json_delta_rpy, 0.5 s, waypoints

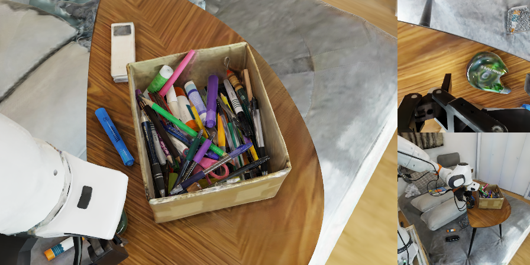R 542 -56 32, 17 -4 -98, 25 97 0, 84. Camera 528 -239 557, 36 29 -89, 65 -76 1

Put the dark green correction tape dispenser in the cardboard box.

{"arm": {"position": {"x": -1.9, "y": 3.4, "z": -17.1}, "rotation": {"roll": 0.0, "pitch": -0.1, "yaw": -0.6}}}
